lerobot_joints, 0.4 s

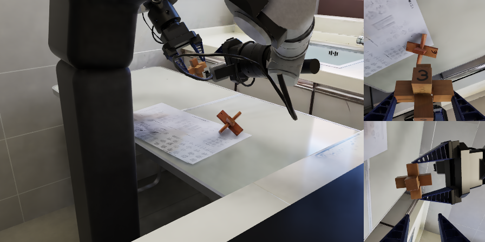R joints -32 -58 55 -90 -155 47 50, 309 -36 225, -1 97 -23, -21 23 95, 35. L joints -13 45 -22 -125 64 66 -30, 304 62 192, 21 -60 -77, 94 -8 32, 64. Camera -344 -830 451, 52 77 -38, 83 -56 0
{"right_j1.pos": -31.8, "right_j2.pos": -58.1, "right_j3.pos": 55.0, "right_j4.pos": -89.9, "right_j5.pos": -155.5, "right_j6.pos": 47.4, "right_j7.pos": 50.0, "right_grip.pos": 34, "left_j1.pos": -13.3, "left_j2.pos": 45.2, "left_j3.pos": -21.9, "left_j4.pos": -124.6, "left_j5.pos": 64.2, "left_j6.pos": 66.5, "left_j7.pos": -30.4, "left_grip.pos": 62}

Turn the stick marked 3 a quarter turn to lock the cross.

{"right_j1.pos": -29.6, "right_j2.pos": -64.6, "right_j3.pos": 51.5, "right_j4.pos": -89.3, "right_j5.pos": -158.9, "right_j6.pos": 54.5, "right_j7.pos": 48.8, "right_grip.pos": 34, "left_j1.pos": -12.4, "left_j2.pos": 46.6, "left_j3.pos": -25.4, "left_j4.pos": -124.8, "left_j5.pos": 61.4, "left_j6.pos": 63.6, "left_j7.pos": -19.3, "left_grip.pos": 23}
